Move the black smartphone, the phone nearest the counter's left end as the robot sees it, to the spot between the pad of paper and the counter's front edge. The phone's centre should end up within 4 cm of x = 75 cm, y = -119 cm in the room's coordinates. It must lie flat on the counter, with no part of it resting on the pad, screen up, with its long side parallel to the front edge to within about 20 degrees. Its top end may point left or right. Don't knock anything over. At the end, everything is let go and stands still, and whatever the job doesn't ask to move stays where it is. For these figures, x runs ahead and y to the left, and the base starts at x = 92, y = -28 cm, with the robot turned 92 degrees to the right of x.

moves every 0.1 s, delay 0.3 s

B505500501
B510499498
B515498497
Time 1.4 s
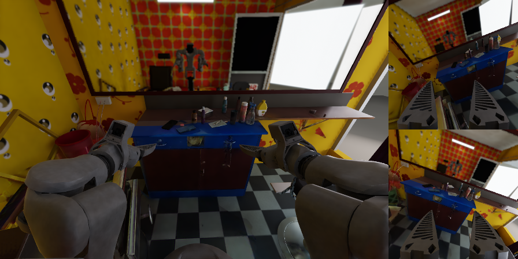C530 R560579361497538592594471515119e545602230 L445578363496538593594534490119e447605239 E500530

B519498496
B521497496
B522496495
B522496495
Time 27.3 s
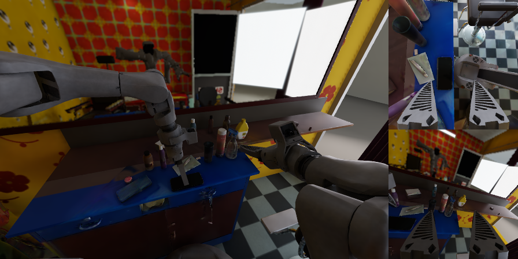C530 R560579361497538592594471515119e545602230 L487624363517599505527500404119e416503315 E500530

hold
hold
hold
hold
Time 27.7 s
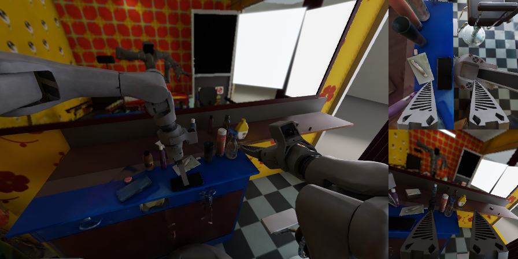C530 R560579361497538592594471515119e545602230 L487624363517598505527500404119e417503315 E500530

hold
hold
hold
hold
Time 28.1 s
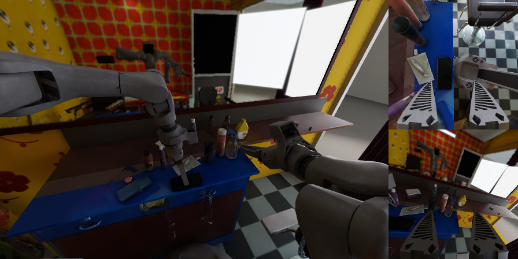C530 R560579361497538592594471515119e545602230 L487624363517598505527500404119e417503315 E500530

hold
hold
hold
hold
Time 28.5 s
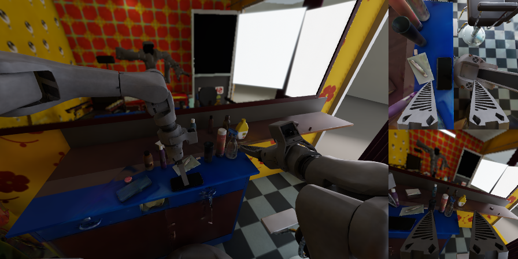C530 R560579361497538592594471515119e545602230 L487624363517598505527500404119e417503315 E500530

done
